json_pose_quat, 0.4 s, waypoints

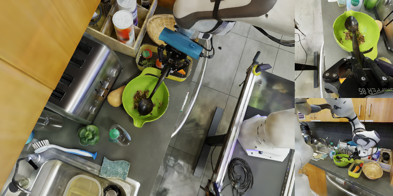R 445 -76 129, 12 63 -77, 98 -19 0, 18. Camera 416 204 871, 8 -21 -97, -93 -36 0
{"arm": {"position": [0.445, -0.076, 0.129], "rotation": [0.216, -0.725, -0.600, -0.260], "gripper": 0.018}}

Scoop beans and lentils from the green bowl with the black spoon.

{"arm": {"position": [0.446, -0.074, 0.163], "rotation": [0.229, -0.726, -0.588, -0.272], "gripper": 0.000}}
